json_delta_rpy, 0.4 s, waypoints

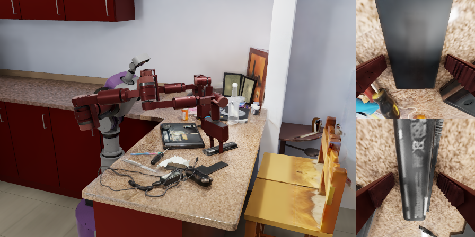R 631 -95 17, 5 6 -100, 79 -62 0, 70. L 496 230 15, 1 0 -100, -50 -87 -1, 92. Camera 983 -1678 778, -32 88 -34, 94 34 0

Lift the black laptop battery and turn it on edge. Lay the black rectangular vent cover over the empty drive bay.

{"right": {"position": {"x": 0.0, "y": 0.1, "z": 0.2}}, "left": {"position": {"x": 0.5, "y": 0.0, "z": -2.6}, "rotation": {"roll": -0.1, "pitch": -0.1, "yaw": -0.1}}}
